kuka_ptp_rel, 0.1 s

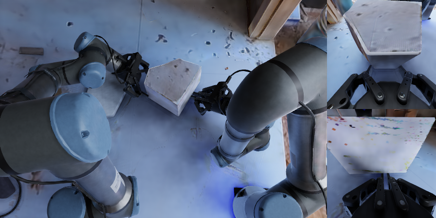R joints -59 -131 -149 62 113 -17, 416 -84 25, 42 71 -56, 86 -52 0, 12. L joints -78 -108 -121 -66 52 123, 445 89 43, -19 -67 -72, -97 25 3, 84. Camera 74 16 973, 29 2 -96, 3 -100 -1

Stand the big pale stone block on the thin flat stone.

R: PTP_REL {A1 0.36, A2 0.12, A3 0.02, A4 -0.05, A5 -0.34, A6 0.24}
R: GRIP(12.1)
L: PTP_REL {A1 0.25, A2 0.07, A3 0.03, A4 -0.25, A5 0.10, A6 0.27}
L: GRIP(74.1)
